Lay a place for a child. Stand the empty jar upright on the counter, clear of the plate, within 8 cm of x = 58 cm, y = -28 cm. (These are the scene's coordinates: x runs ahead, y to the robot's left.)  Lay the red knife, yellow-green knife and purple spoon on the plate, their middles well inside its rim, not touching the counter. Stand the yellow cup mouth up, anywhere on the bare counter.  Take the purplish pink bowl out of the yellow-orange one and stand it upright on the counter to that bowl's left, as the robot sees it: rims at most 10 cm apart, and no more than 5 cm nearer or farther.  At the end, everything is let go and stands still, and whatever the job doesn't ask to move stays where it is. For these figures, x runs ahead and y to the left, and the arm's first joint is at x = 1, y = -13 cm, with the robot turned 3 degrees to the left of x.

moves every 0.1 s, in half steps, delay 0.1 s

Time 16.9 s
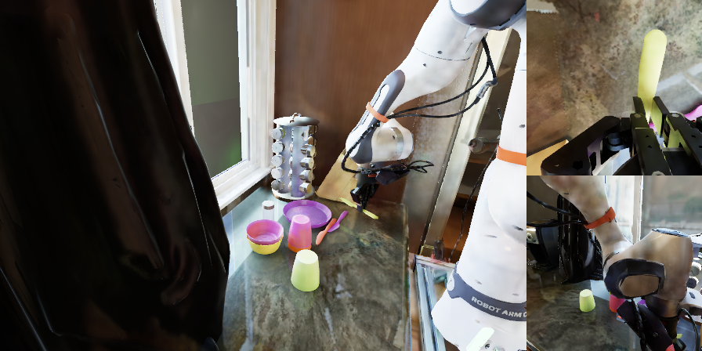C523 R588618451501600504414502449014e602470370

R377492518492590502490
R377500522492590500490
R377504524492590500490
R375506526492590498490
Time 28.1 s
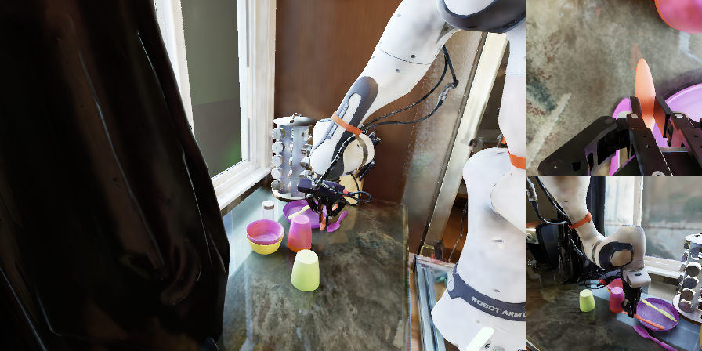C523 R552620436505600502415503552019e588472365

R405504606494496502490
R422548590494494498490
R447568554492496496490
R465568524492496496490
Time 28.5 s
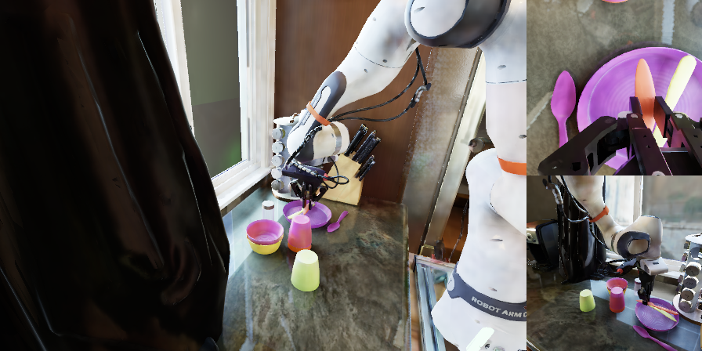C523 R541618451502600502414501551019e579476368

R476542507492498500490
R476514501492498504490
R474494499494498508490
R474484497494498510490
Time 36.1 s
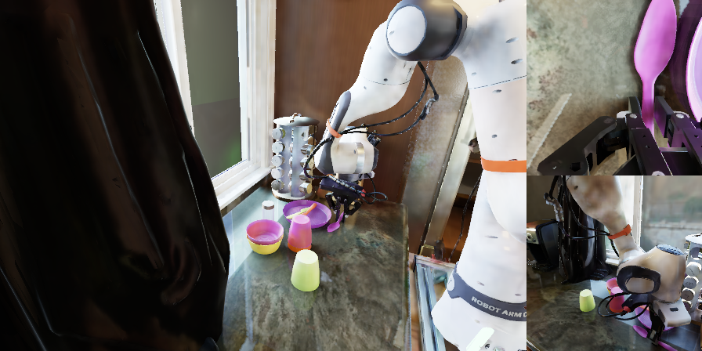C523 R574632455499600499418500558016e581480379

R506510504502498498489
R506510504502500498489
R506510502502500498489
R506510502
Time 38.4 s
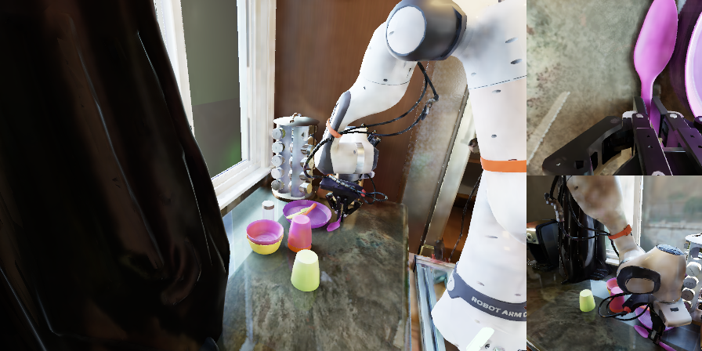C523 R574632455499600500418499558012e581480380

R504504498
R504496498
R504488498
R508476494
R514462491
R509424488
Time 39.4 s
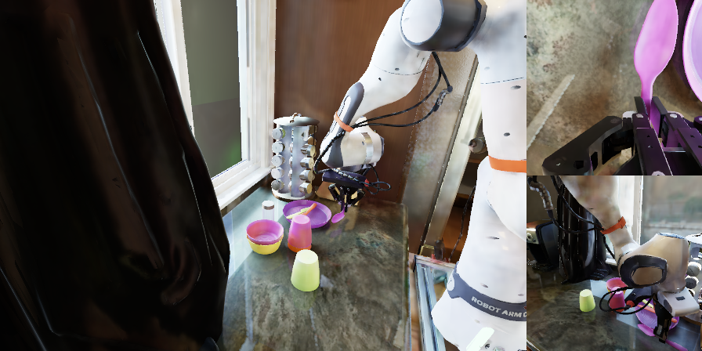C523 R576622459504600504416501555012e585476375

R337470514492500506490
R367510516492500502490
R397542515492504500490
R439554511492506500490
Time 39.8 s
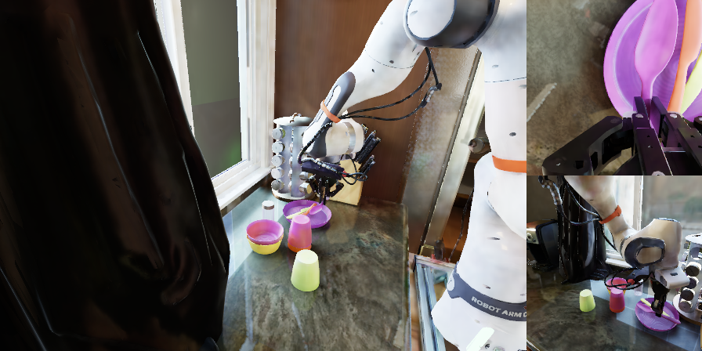C523 R556617460500600504415498552012e583476373

R468550508492506500490
R484526509494506502490
R486504509496504504490
R484490509498502506490
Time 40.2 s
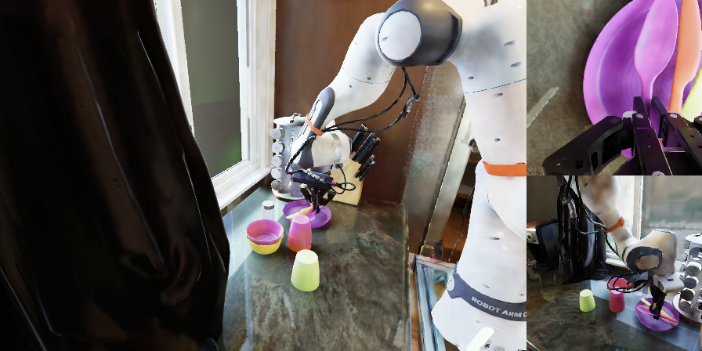C523 R552627461504600501416502554012e575482376

R480484505498502508490
R478482503498502508490
R478484501498502508490
R482486499498500506490
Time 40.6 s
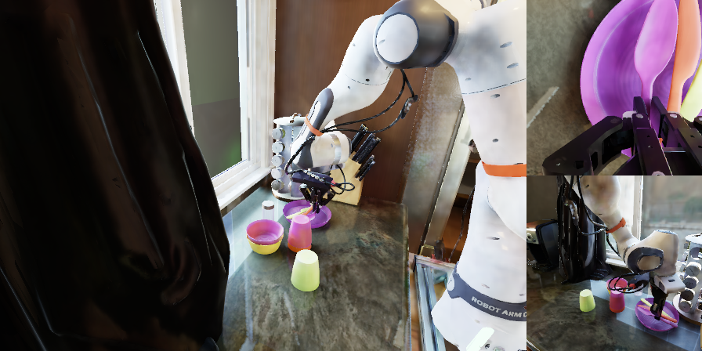C523 R552626462503600502416501554012e574482377

R488488495
R494492492
R496494490
R498494492
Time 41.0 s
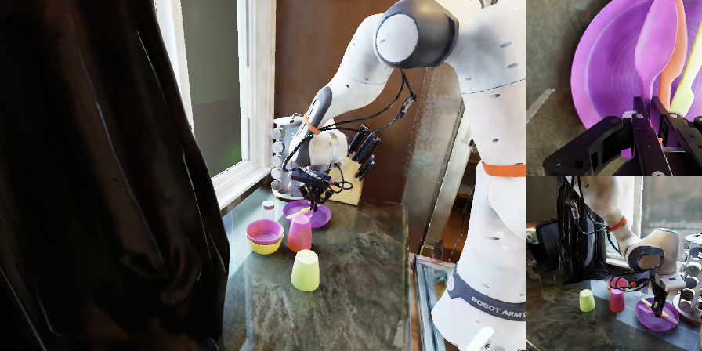C523 R550625462501600502416500554012e574482377

R500494494
R500496496
hold
hold
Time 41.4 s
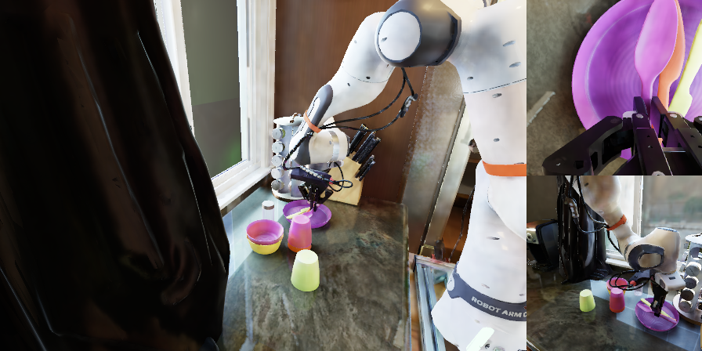C523 R549624461500600501416500554012e575482377

R504502498
R504502498
R504502498
R504502498
R504502500
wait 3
R502500502500500500514
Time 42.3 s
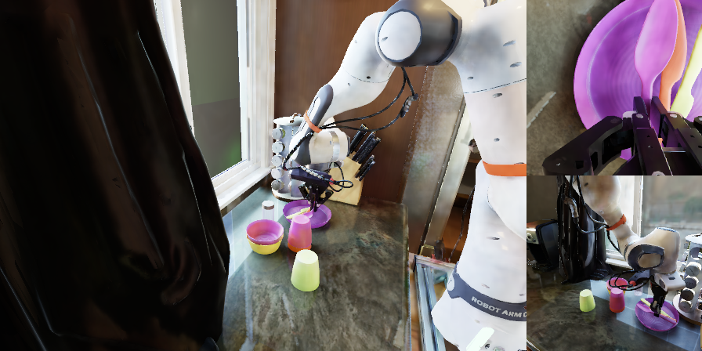C523 R550625461500600500416500554012e575482377

R502498502500500500514
R502498502500500500514
R502498502500500500506
hold
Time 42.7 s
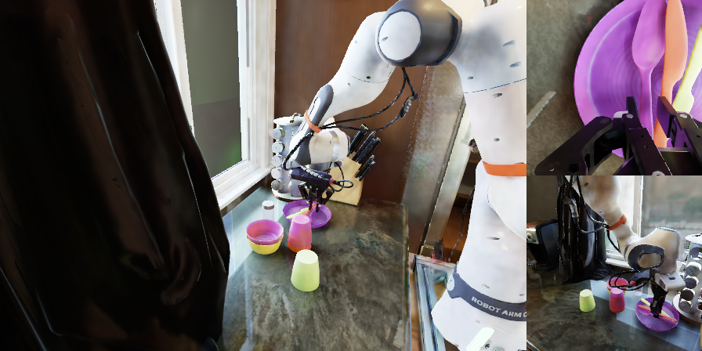C523 R550625461500600500416500554026e575482377

hold
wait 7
R498466496
R498432492
R488406455508498494500
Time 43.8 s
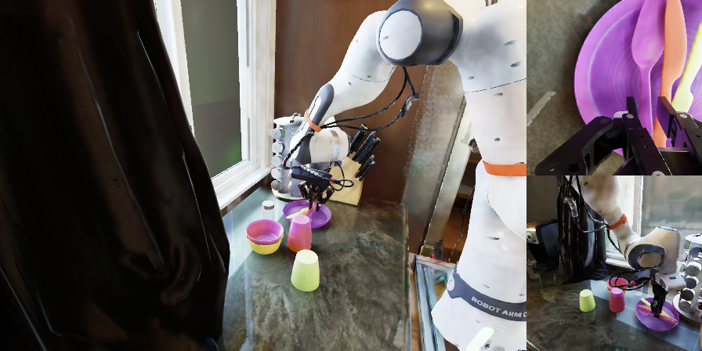C523 R550623462500600501416500554026e576481375

R474394417514500493500
R460408366520500491540
R450428333522498491540
R461456362518500499540
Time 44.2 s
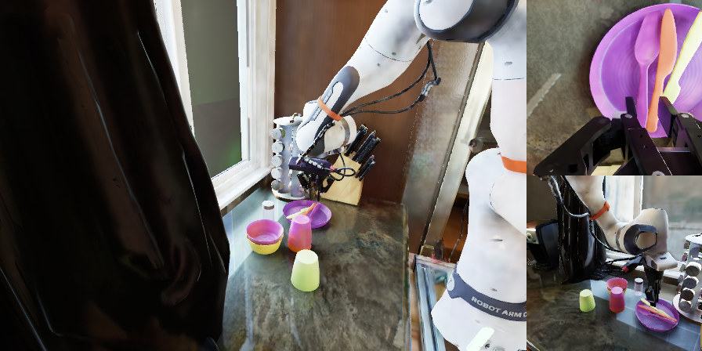C523 R547608451510599511414504551037e589472366

R459470360520498501540
R461476360522498499540
R455480346526498495533
R448484329528498491524
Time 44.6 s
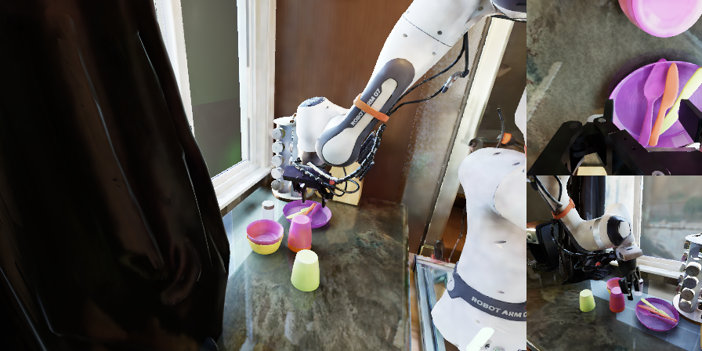C523 R542605432513597522412501548074e604467361

R446488325530496491514
R448490329533496490505
R452494336533496488500
R452496338535496488500
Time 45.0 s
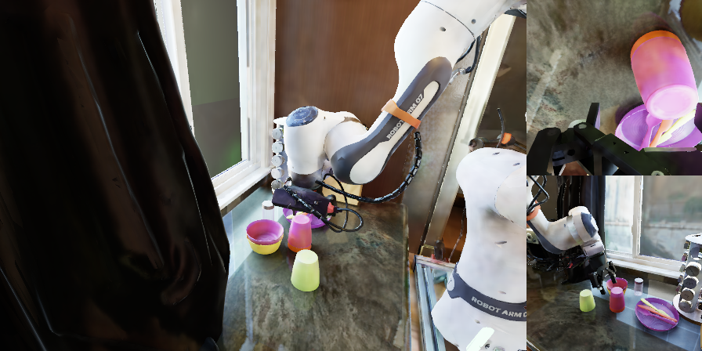C523 R536603409518592534411501545088e609466357

R451502342535494488500
R451508342535494488500
R453520354533496486500
R453530362529498485500
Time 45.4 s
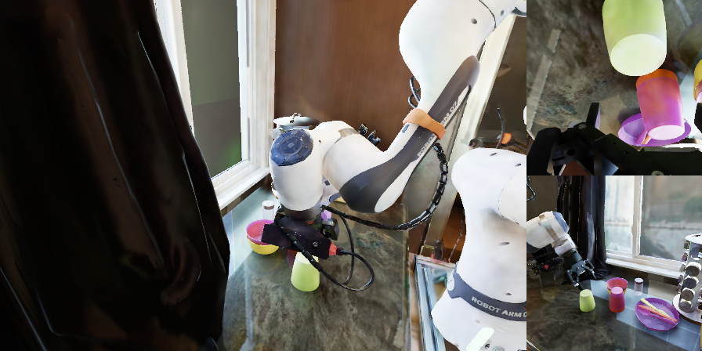C523 R530602383522583552408499540088e603466351

R462542406521500489500
R475552447514502493500
R485546477508506494500
R490532490504506496500
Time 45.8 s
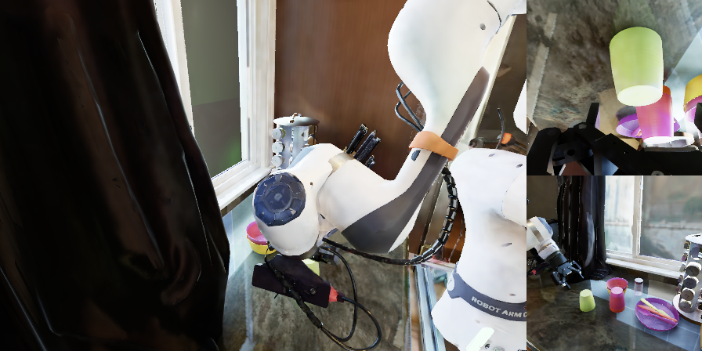C523 R527606372525577559408500538088e593468345

R488520489
R489514487
R491512488
R493514488
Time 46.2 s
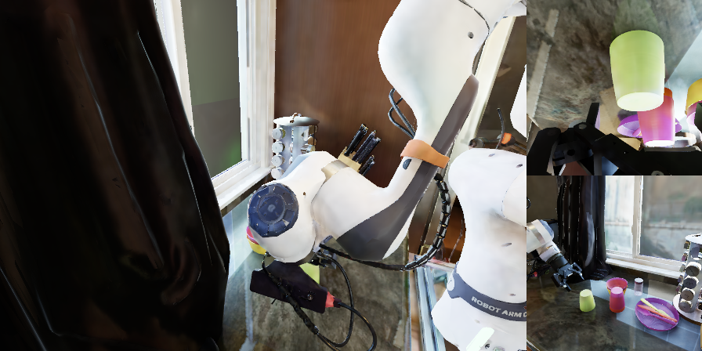C523 R526607373526576560408501539088e590469345

R495514488
R497512488
R497510488
R496504490
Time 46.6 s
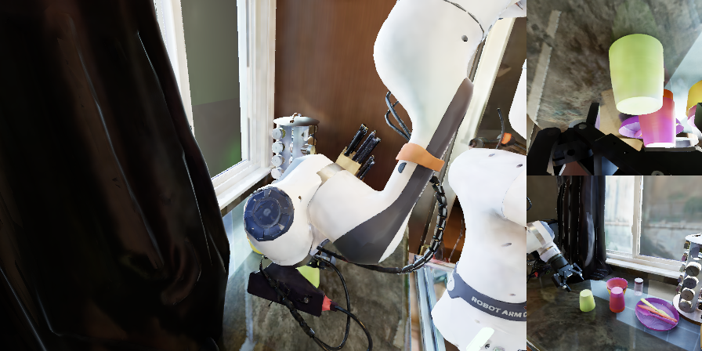C523 R526608372527576559409501540088e588469344

R498502494
hold
hold
hold
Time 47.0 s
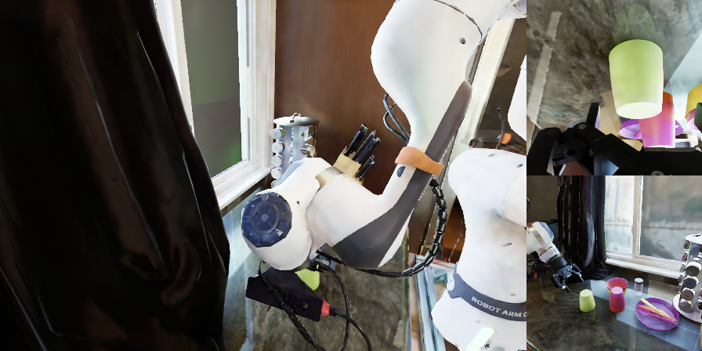C523 R525609371527576560409501540088e587470344

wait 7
R511528525
R520558547
R527582565
R528598577
R523588565
R516574551
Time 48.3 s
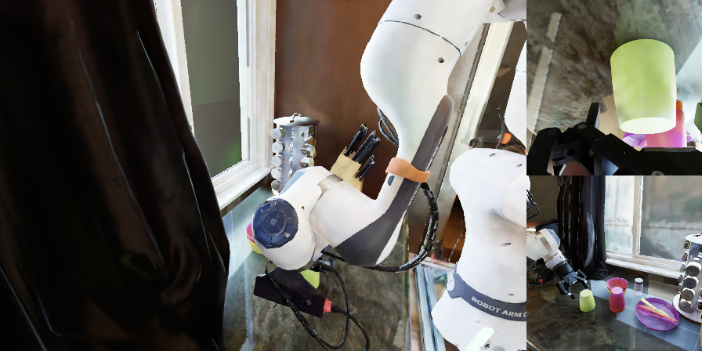C523 R530619380528576558409501542088e582471345

R505548528
R497530516
R492518508
R490512508500496504500
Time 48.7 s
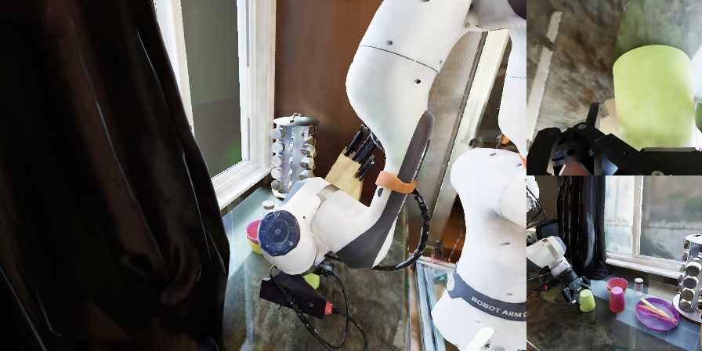C523 R532623383528576558409502542088e578473345

R490510508500496504460
R492510510500494502460
R496510508500496502460
R498508506500498500460
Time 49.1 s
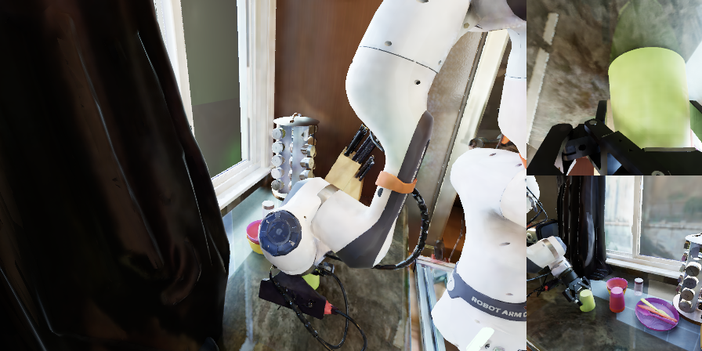C523 R531624383526576559409500540067e578474345

R500508502500500500460
R502508500500500500460
R502508500500500500460
R502508500500500500460
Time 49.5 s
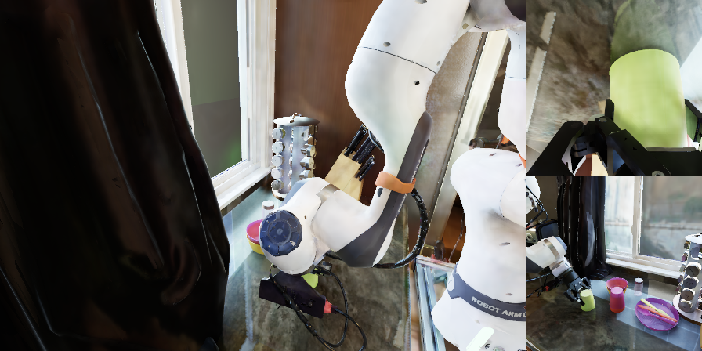C523 R530624384526576559408500540063e578473346

R504508500
R504508500
R504508498
R504508498
R504508498
R504508498
R504508498
R500482490484498505490
R499456482467496510490
R490454453445488517490
R486452425427480519490
R486452405421472520490
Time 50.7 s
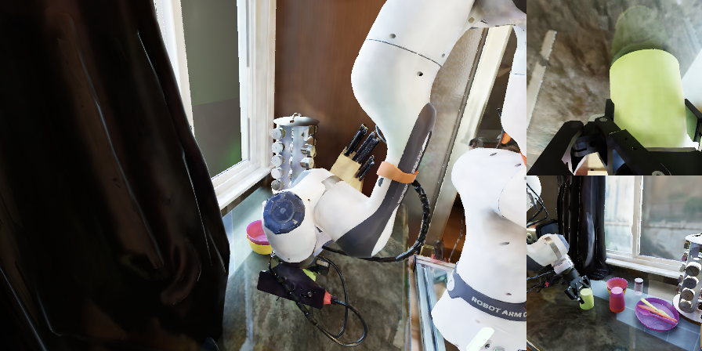C523 R528623381521585548407501538063e583471348

R487456395419466522490
R487464391419466520490
R487470391419464520490
R485476389417464516490
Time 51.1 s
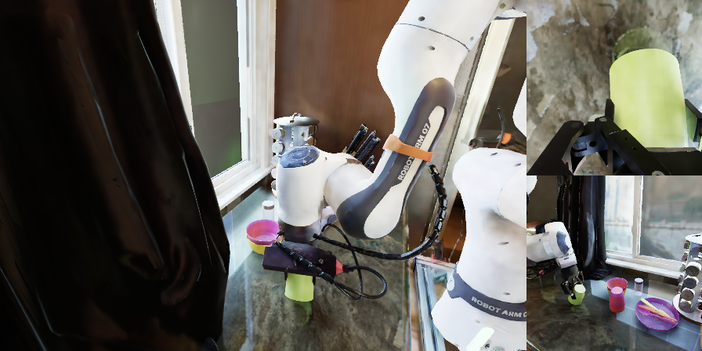C523 R524620368507599512403504525063e594468351

R482482381413462516490
R478488373407462514490
R476490367401460509490e433518485
R467494362396460505490e391532477
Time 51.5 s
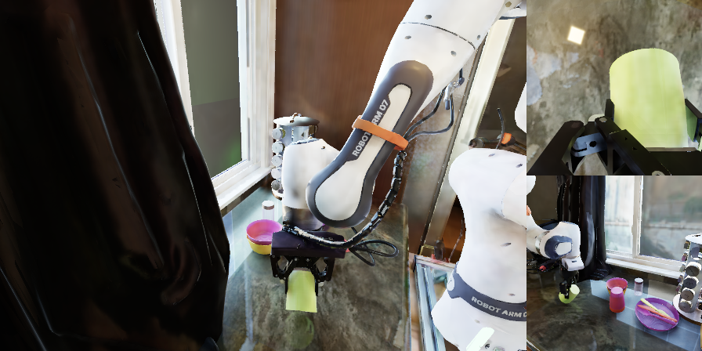C523 R524620357503598479401505511063e594468351

R452496364394460505490e353552473
R442500375400462507490
R443506391410466506490
R452516414428472505490
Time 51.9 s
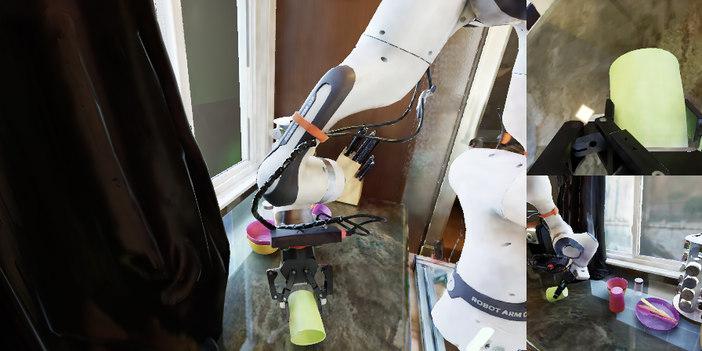C523 R522620340510577437400506492063e580473349

R457520430442480503490
R465522446460486504490
R468518456470492505490
R470504467480496507490
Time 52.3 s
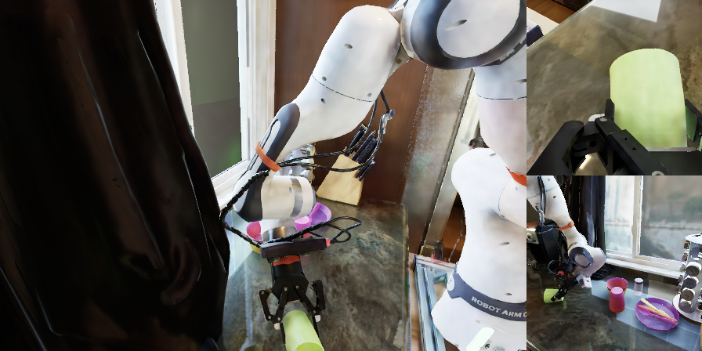C523 R520625334517560422402505482063e562484348

R473500471486498507490
R475500473490498508490
R475502473492498508490
R477500473492498508525
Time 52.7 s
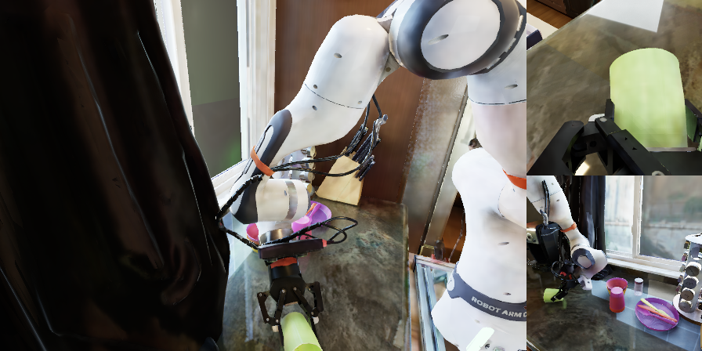C523 R519626333518557420402504481063e559486349

R477500473492498508525
R477500473492498508525
R477500473492500508519
R481490479514500511510
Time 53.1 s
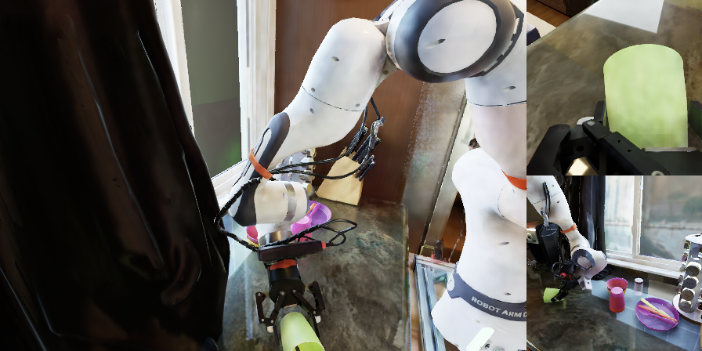C523 R518627332518556419402503480083e558487348

R487482487533500514500
R492474494555500515500
R503460488567502515500
R513450487575502516500
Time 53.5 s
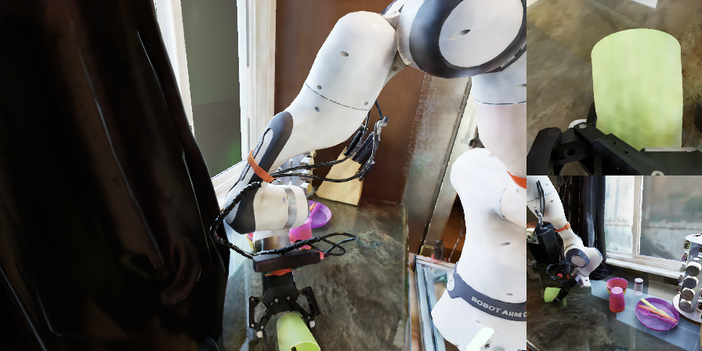C523 R513631332514574434402501479088e563483344

R523446489575502516500
R526450491575504518500
R528456495573504518500
R528466497571504519500
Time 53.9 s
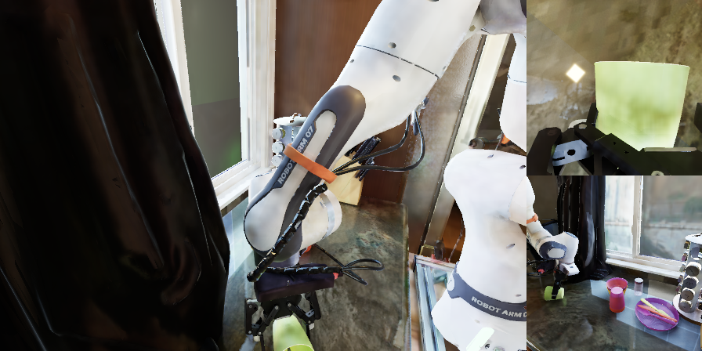C523 R513628332509595471402502478088e577474338

R526474497569504519500
R524480497569504519500
R522486499571504519500
R518490501577506522500
